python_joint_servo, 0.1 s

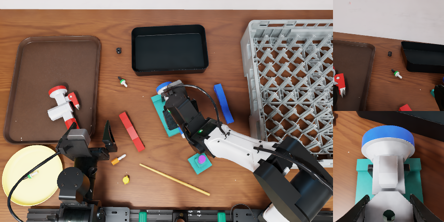R joints 45 102 50 6 14 15, 346 24 70, 65 29 -70, 40 -91 -1, 36. L joints -2 1 0 -7 -1 -8, 243 248 171, 99 0 -12, 2 -99 13, 91. Camera 29 38 898, 34 1 -94, 1 -100 0
right.servo_j([0.785, 1.788, 0.873, 0.110, 0.246, 0.258])
right.gripper.move(0.036)
left.servo_j([-0.040, 0.017, 0.000, -0.120, -0.021, -0.146])
left.gripper.move(0.091)

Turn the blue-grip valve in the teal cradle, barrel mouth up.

right.servo_j([0.782, 1.764, 0.882, 0.088, 0.239, 0.251])
right.gripper.move(0.000)
